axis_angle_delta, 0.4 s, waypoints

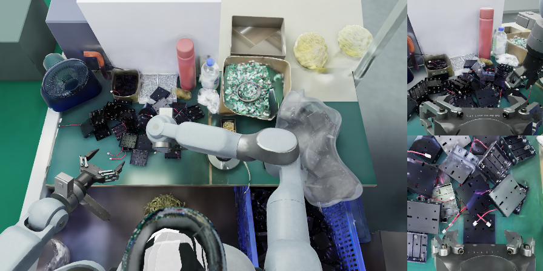R 512 88 38, 20 -1 -98, -1 -100 1, 83. L 431 280 173, 80 -38 -47, -43 -90 0, 102. Camera -2 -41 1236, 43 1 -90, 0 -100 -1

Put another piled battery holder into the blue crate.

right position: 0.1 0.3 -1.9; rotation: 0.78 0.57 0.28 0.3; gripper: 8.3
left position: 0.0 0.0 0.0; gripper: 10.3
